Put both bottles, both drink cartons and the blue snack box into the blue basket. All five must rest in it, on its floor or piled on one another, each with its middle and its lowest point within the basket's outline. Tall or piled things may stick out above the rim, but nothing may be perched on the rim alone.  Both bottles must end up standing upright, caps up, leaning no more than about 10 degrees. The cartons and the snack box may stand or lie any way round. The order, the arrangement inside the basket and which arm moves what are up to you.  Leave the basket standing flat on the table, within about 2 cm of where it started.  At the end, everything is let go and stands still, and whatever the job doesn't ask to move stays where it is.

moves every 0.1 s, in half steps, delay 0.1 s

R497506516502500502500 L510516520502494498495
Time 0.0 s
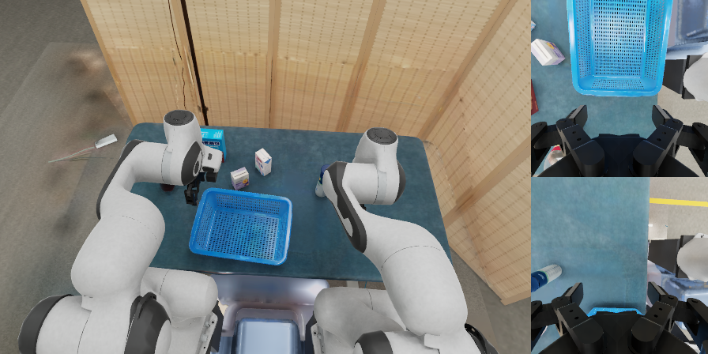C556 R574729371503600498493498400085e565642255 L453729383498600497489497401085e441642268

R495512532505500505500 L520530539507488497495
R492522560505500505500 L530548559505482497500
R487532581503500507500 L539562567502478498500
R482542596501500506500 L544570573498476498500
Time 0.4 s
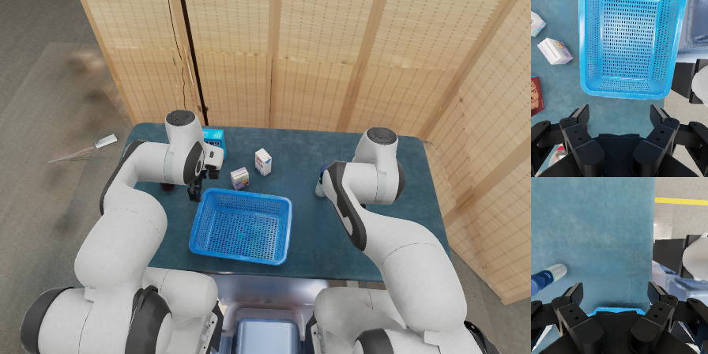C556 R574730376502600502493502400085e566641259 L455733389500600501495501400080e442640273

R480546606497500505500 L545570577498474500500
R479548610495500505500 L544568581496474499500
R477548612495500505500 L544566585496474499500
R476548614495502503500 L543564587496472499500
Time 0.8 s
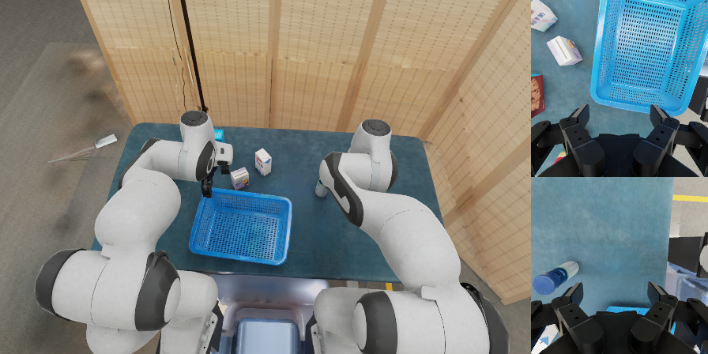C556 R573735389501600502494502400085e567636274 L461742399499600501506501400080e444636288

R474546613 L541566586496472497500
R475546611 L541566586498472498500
R477546612 L541566586498474498500
R477546612 L541566586498474500500
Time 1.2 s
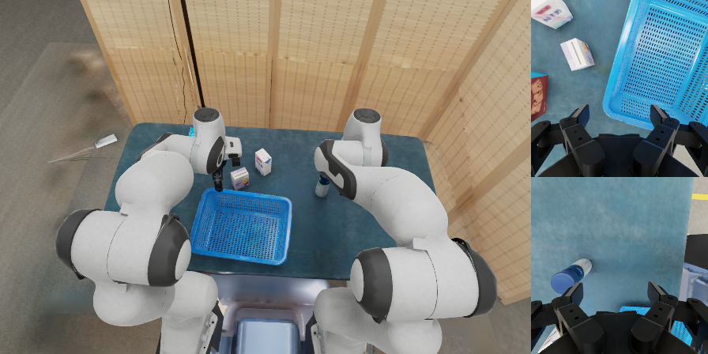C556 R571740403501600501494501400085e568634290 L467750410500600501518501402080e447634304

R479548612 L541566586498474500500
R478548614 L539568588498474500500
R478548614 L537568587498474502500
R479548608 L533566585498476502500
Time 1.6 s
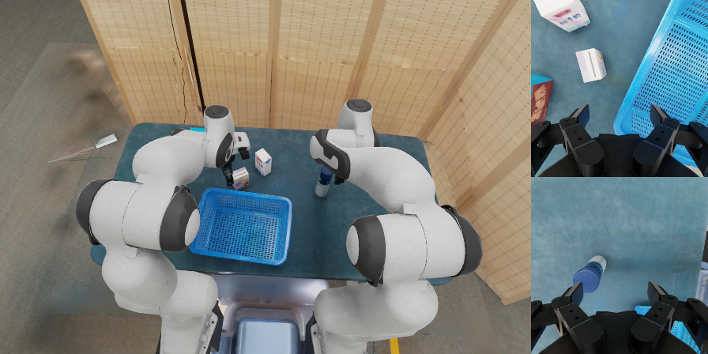C556 R569745416500600501494501400085e568636306 L473758420501600500530500405080e449636320

R484540585 L525552566500482502500
R490530559 L522546560500484502500
R493520535 L520538551500486502500
R496512522 L521534545502486502500
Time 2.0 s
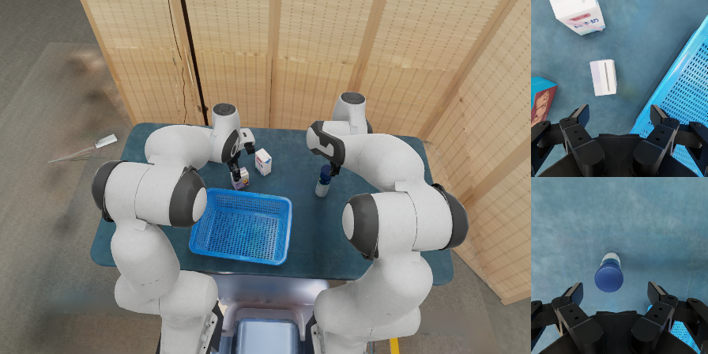C556 R567749425500600500493500400085e568638316 L476765428501600499538499407080e450640331

R495506513 L520530541502488502500
R496506511 L519528535502490502500
R496508509 L516524530500492502500
R496510507 L515522526502492502500
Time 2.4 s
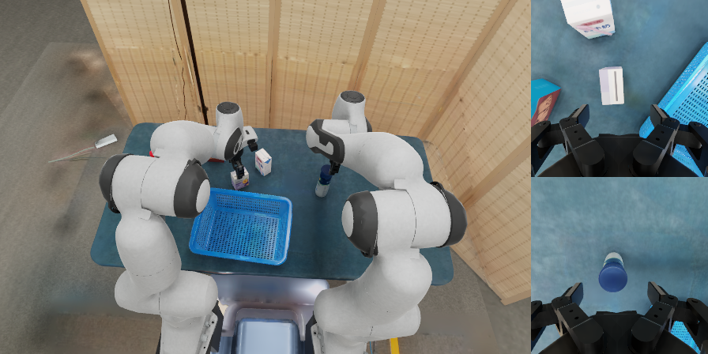C556 R567749426500600500493500400085e568638317 L478768432500600499542499409080e451642337

R497508505 L513522525502494502500
R499506506 L512520523502494502500
R501502504 L512520523502494502500
R504500503 L508516518
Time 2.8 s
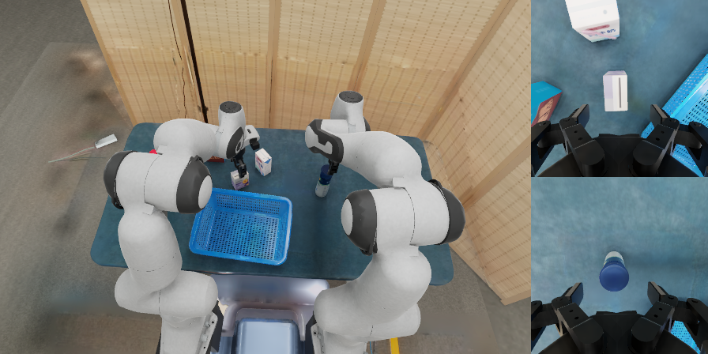C556 R566750427500600500492500400085e568639318 L480770435500600499544499410080e451643339

L505514515
L504512511
L502510509
L502508509
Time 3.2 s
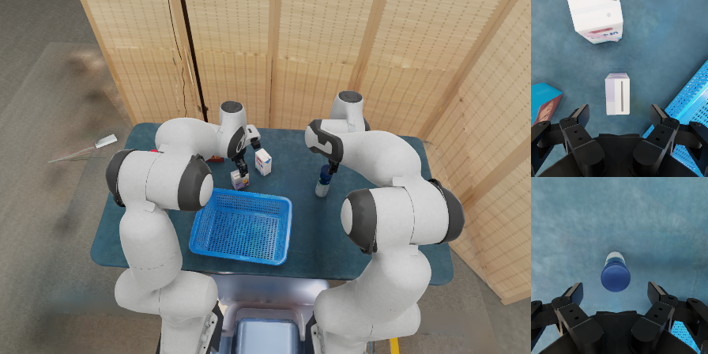C556 R566750427500600500493500400085e568639318 L480770436500600499545499411080e451644341

L502508509
L503508507
L501506504
L500504502
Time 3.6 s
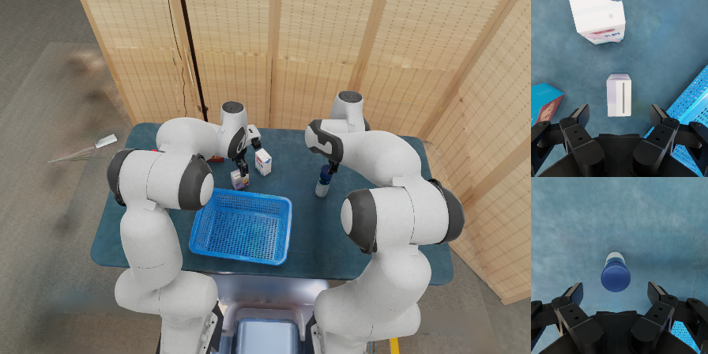C556 R566750427500600500493500400085e568639318 L481771436500600500545500411080e451644341

hold
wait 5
L500528500
L498558500500498500500
L498558500
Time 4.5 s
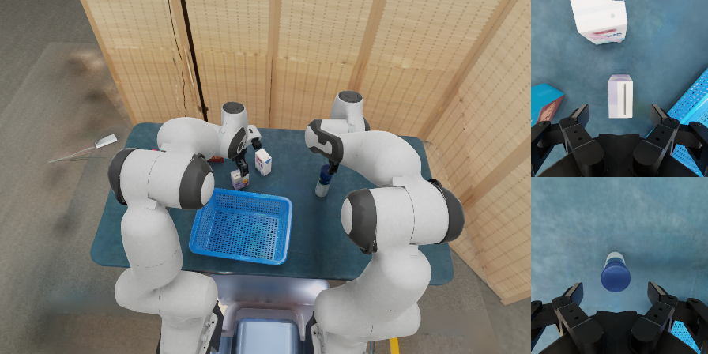C556 R567750427500600500493500400085e568639318 L480773437499600501546501411080e452646343

L498576498
L500584498
L500576498
L500566498
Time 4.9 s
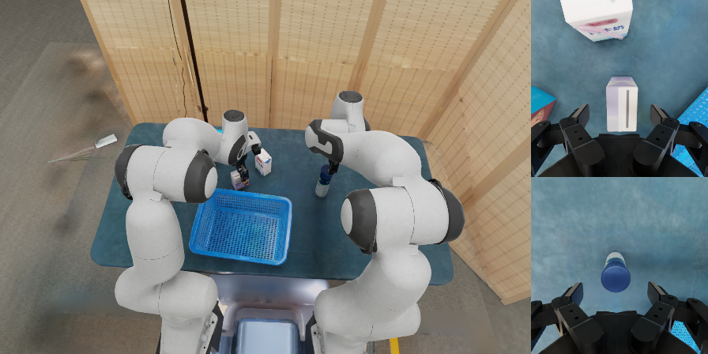C556 R567750427500600500493500400085e568639318 L480784437499600500546501411080e453649349

L500544500
L500528502
L500512502500498498460
L501504504500498498460
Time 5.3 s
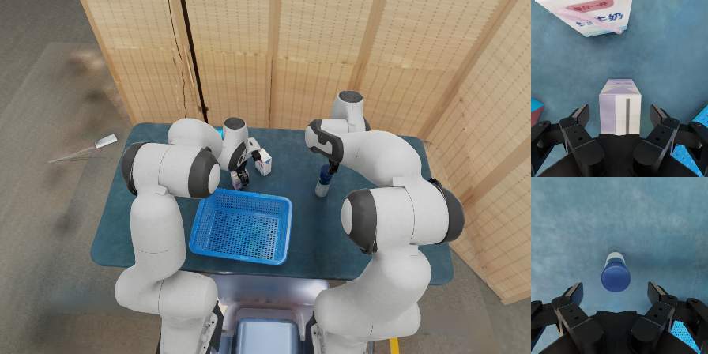C556 R567750427500600500493500400085e568639318 L480790437499600500546500411077e453652352

L501500504500498498460
L502500502500498500460
L500500502500498500460
L500502500500500500460
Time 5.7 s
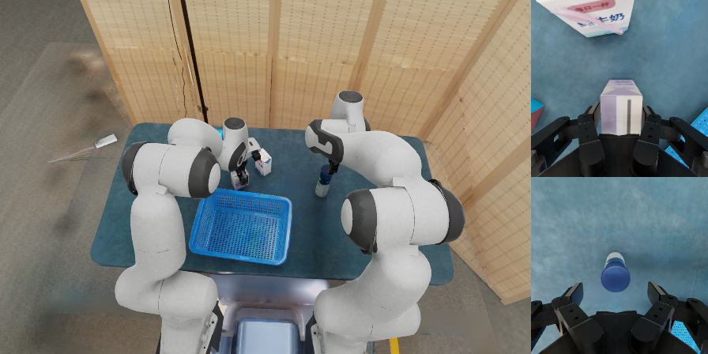C556 R567750427500600500493500400085e568639318 L480790437499600500546500411042e453652352

L500502500500500500460
L500502500500500500462
L500502500500500500463
L500502500500500500463
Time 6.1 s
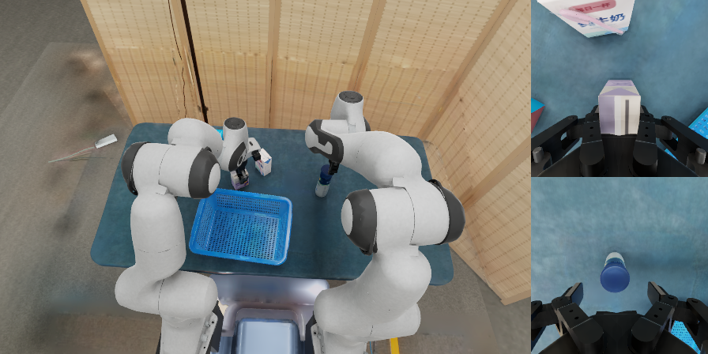C556 R567750427500600500493500400085e568639318 L480790437499600500546500411037e453652352

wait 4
L500486500
L500472500
L500436500
L500402500
L499406496
L500422490
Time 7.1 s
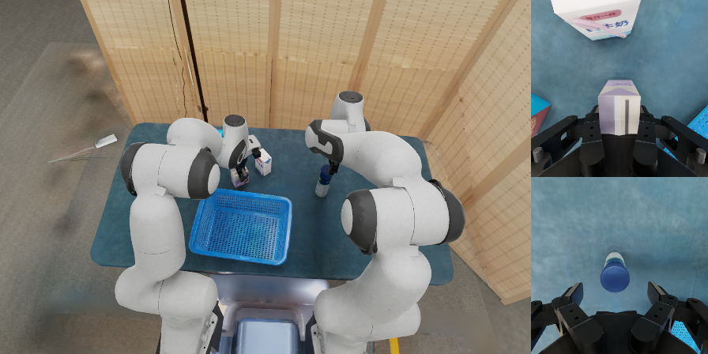C556 R567750427500600500493500400085e568639318 L480784439499600501547502412037e453650350

L501448484
L502470480
L504484482
L501492486
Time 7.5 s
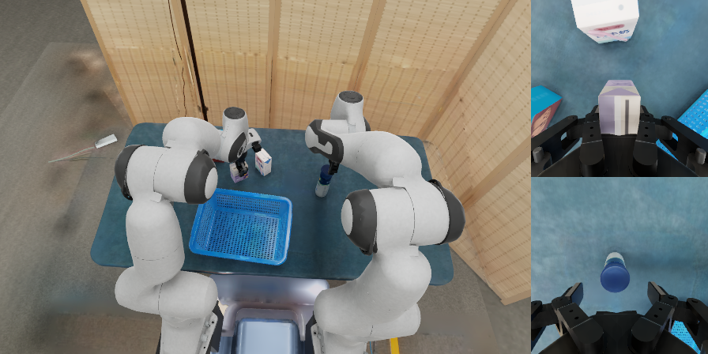C556 R567750427500600500493500400085e568639318 L480778438499600501547501412037e453648347

L498496491
L497498495
L496498499
L498498502
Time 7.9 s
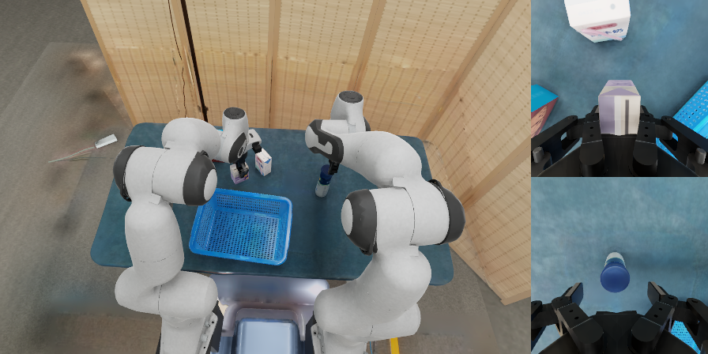C556 R567750427500600500493500400085e568639318 L480778437499600500547500412037e452647346

hold
hold
hold
hold
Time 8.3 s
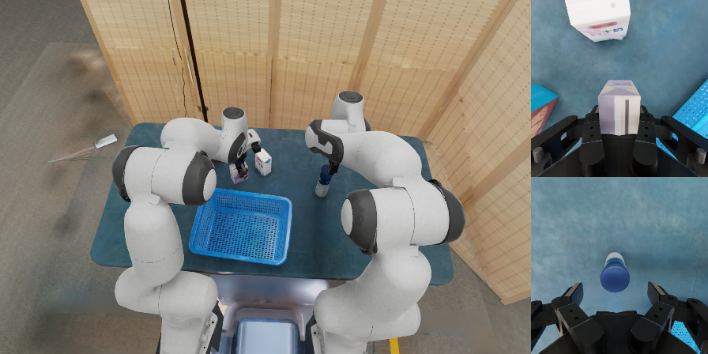C556 R567750427500600500493500400085e568639318 L480778437499600500546500411037e452646345

L502470502500492500490
L501440504500482500490
L501442504500482500490
R500520500 L499426496500478500490
R500538500 L497420487500472500490
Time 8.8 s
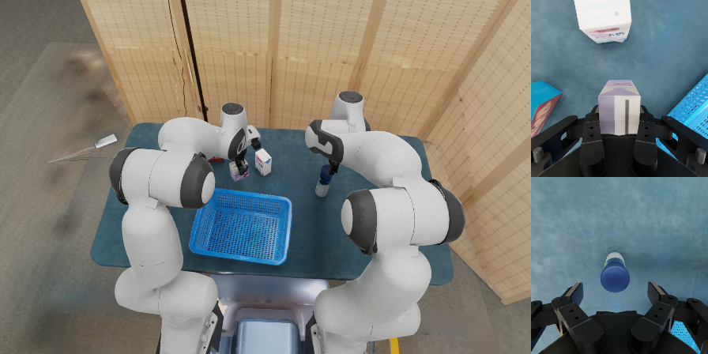C556 R567750427500600500493500400085e568639318 L480771437500600500551500414037e452644341

R500556500 L494412478500468502490
R500554502 L494428480500472502490
R499562506 L488436461502472502490
R500566508 L484446439500468502490
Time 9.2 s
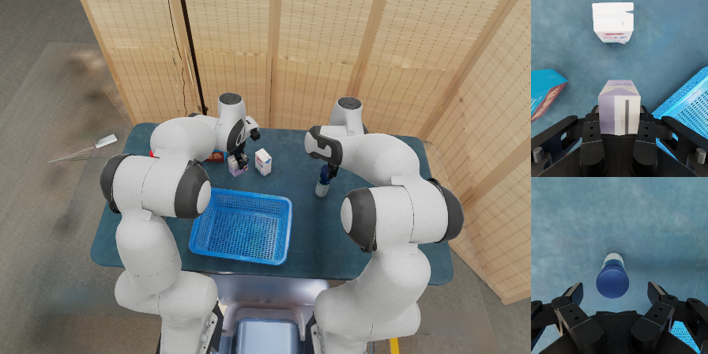C556 R567756426500600501493501400085e568640320 L480759435501600500560499420037e451640333

R500570510 L481450425500466502490
R500562510 L476458411500464502490
R500552510 L475464405502464502490
R500542510 L472472398502464502490
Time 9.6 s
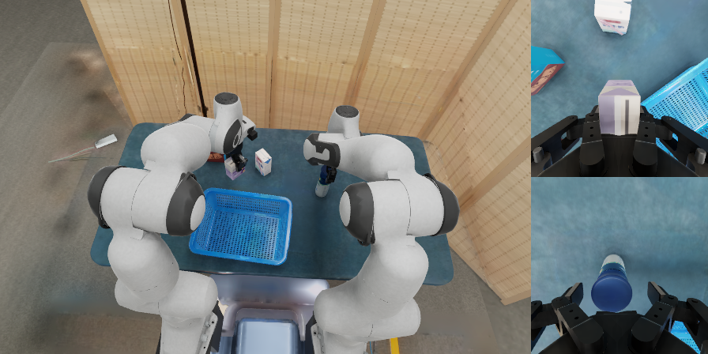C556 R567765426500600500493500400085e569641324 L477753424500600499571499430037e449637321

R500530510 L473478396502464502490
R500522508 L473480394502464500490
R500518508 L475482397502464500490
R500514508500500500460 L474498399504464501490
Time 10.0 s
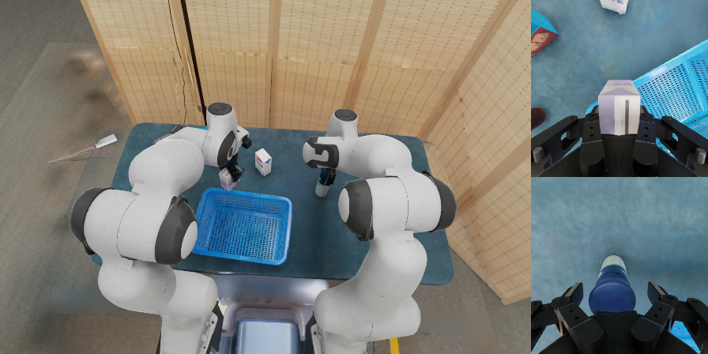C556 R566767426500600500493500400085e569642326 L473750409500600498581499441037e447634307

R500514508500500500460 L475514403504464501490
R500512508500500500460 L478528410504464501490
R501512506498500500460 L485552436506464501490
R501512506498500500460 L492570460506464501490
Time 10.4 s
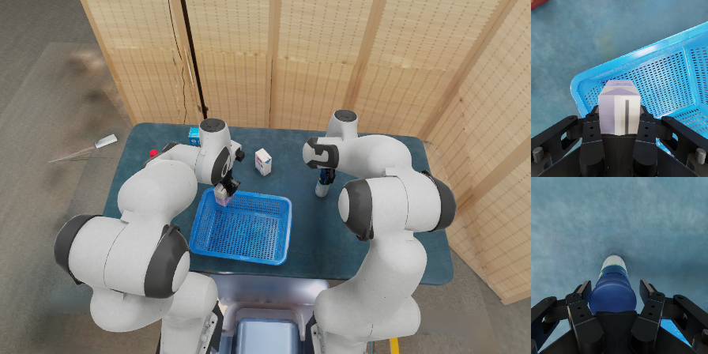C556 R566768426500600501493501400055e569642326 L470754395500600497589499454037e446634297

R501512506498500500460 L496584479506466501490
R501510506498500500460 L499592494506466501490
R501510506498500500460 L503598507504466501490
R501510506498500500460 L507602514502464500490
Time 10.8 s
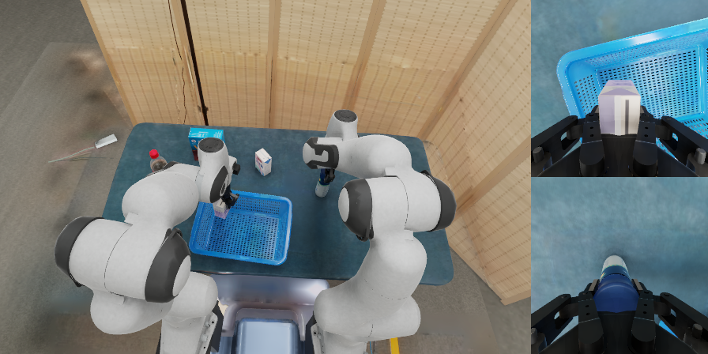C556 R566768427500600501493501400042e569642326 L468766390499600499595500468037e447634299

R501510506498500500460 L508606518502466498490
R501508506 L510608519502466498490
R501494506 L510596519502476500490
R499480504 L508582518500484500490
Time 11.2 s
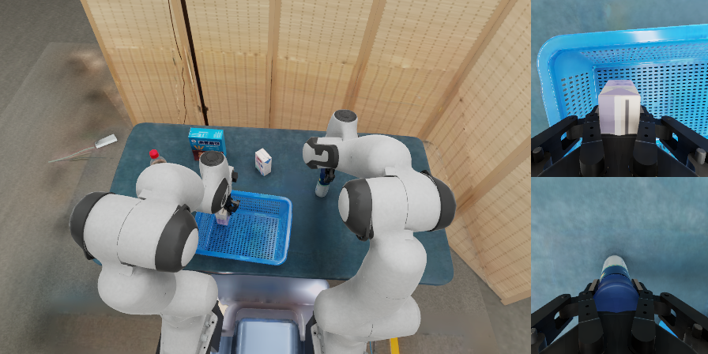C556 R566768427500600501493501400042e569642326 L468780390500600499598500482037e449635311

R492456500 L510560519502492500490
R485430495 L510544520502494500490
R471408482 L510528522
R459390469 L509518524
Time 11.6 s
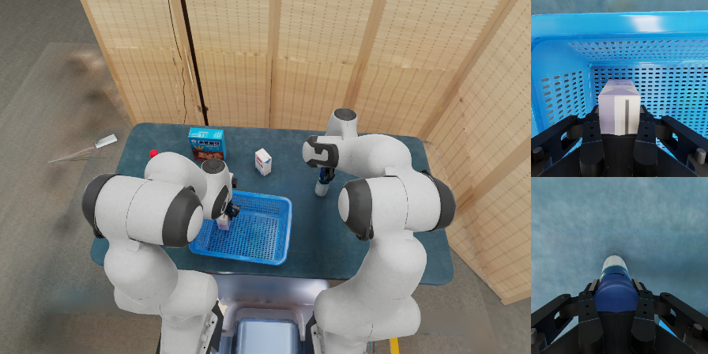C556 R565765427500600500494500400042e568642325 L468787389500600498599500484037e449636320

R450378457 L509514524
R454394458 L509510524
R447400448 L510510522504496501525
R441410441 L510510522504496501525
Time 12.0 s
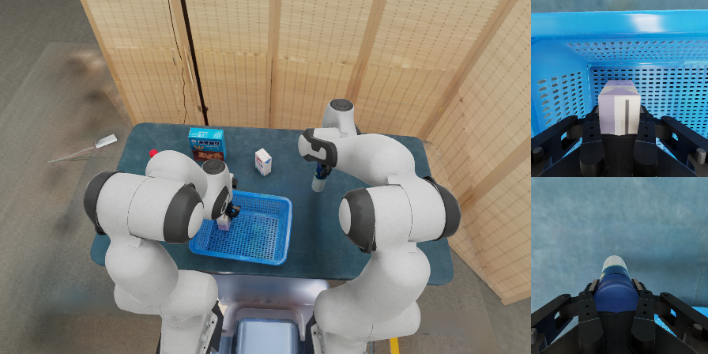C556 R559753425500600501495501400042e567639318 L468788389500600498599500484037e449636321

R435414431 L510510520504496501525
R428416426 L507510516502498500518
R425416421 L504510509500498500510
R423418419 L502508502
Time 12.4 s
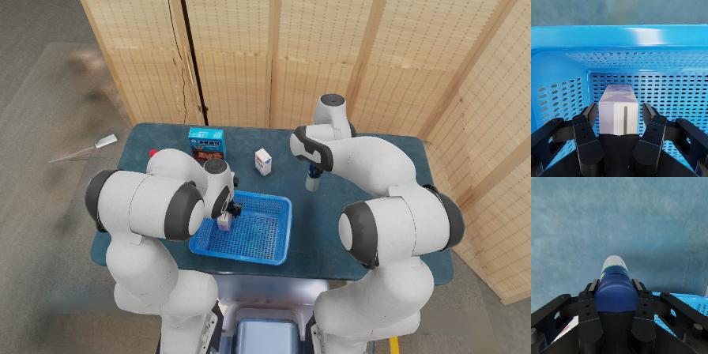C556 R550745420501600500495500400042e565637310 L469788392500600500599500485062e449637323

R422424414499506504490 L500496500
R420428414499506504490 L498484500
R420434412499506504490 L498472500
R420442412499504504490 L496444497
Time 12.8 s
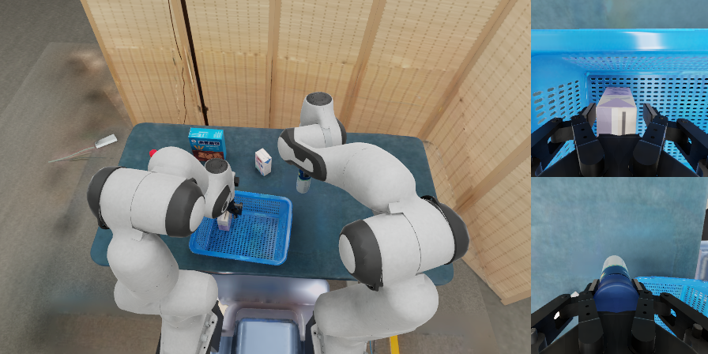C556 R539738412502600501495501400042e564635302 L470789393500600500599500486062e449637323

R422448412499504506490 L495416495
R422454412499504506490 L494390491
R440460424499504504490 L494396489
R440468424497506504490 L490394488
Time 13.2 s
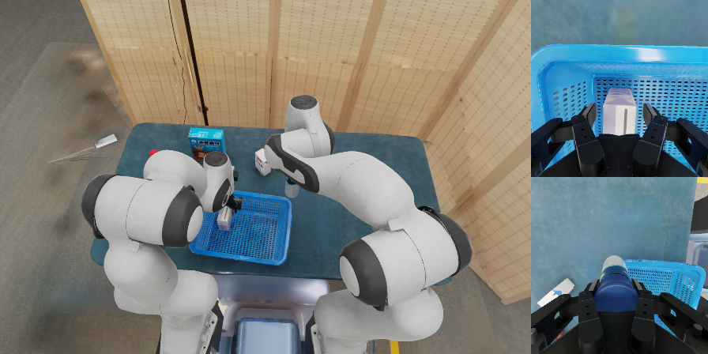C556 R528734404502600501495501400042e563634296 L469779395499600500599501488062e449636316

R438472424497506504490 L486396487
R431476420497506505490 L482392490498506498500
R441478429497504505490 L484410490497506495500
R440482426497504504490 L474412499497506495509
